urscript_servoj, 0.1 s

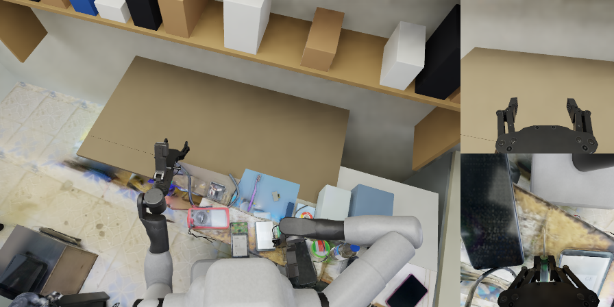R joints 93 53 -129 -128 -28 -15 61, 214 -190 15, -6 -1 -100, -11 99 0, 12. L joints -11 8 -2 -117 -8 51 -10, 571 217 262, 96 -17 -24, -17 -99 0, 72. Camera 50 26 1245, 43 -1 -90, -3 -100 0
servoj([1.6268, 0.9228, -2.2455, -2.2404, -0.4971, -0.2659, 1.0563]) # right
rq_move(213) # right
servoj([-0.1887, 0.1476, -0.0372, -2.0363, -0.1314, 0.8819, -0.1703]) # left
rq_move(0) # left

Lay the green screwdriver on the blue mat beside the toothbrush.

servoj([1.6669, 0.8490, -2.1699, -2.2452, -0.3636, -0.2397, 1.1197]) # right
rq_move(255) # right
